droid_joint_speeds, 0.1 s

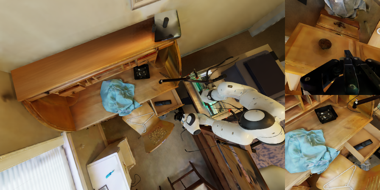R joints 54 37 -32 -145 -34 165 129, 373 47 -67, 3 -49 -87, 93 33 -15, 0. Camera 720 -140 1063, -6 -14 -99, -93 37 0

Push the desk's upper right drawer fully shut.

[0.02, 0.12, 0.01, 0.06, 0.01, 0.02, 0.06, 1.00]
